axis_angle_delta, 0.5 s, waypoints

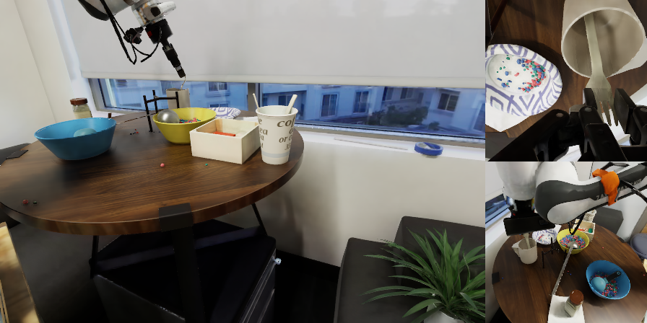R 678 323 156, 33 -22 -92, 52 85 -2, 23. Camera 161 -481 246, 64 64 -42, 70 -71 -2

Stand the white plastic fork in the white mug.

position: -0.1 0.4 -1.2; rotation: 0.73 -0.06 0.68 1.5; gripper: 3.8
